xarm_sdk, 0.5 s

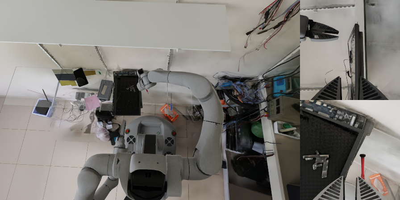R 541 79 102, 29 16 -95, 46 -89 -1, 19. L 271 198 40, 100 -6 0, 0 4 -100, 30. Camera 35 -5 1269, 32 2 -95, 5 -100 0
right.set_servo_cartesian([540.8, 78.7, 102.3, -179.4, -19.0, 27.2])
right.set_gripper_position(136)
left.set_servo_cartesian([270.6, 197.6, 39.7, -90.1, 2.3, -93.6])
left.set_gripper_position(212)

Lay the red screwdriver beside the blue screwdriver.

right.set_servo_cartesian([548.7, 47.8, 72.4, -179.8, -11.6, 25.8])
right.set_gripper_position(143)
left.set_servo_cartesian([270.5, 197.8, 39.6, -90.1, 2.2, -93.5])
left.set_gripper_position(223)
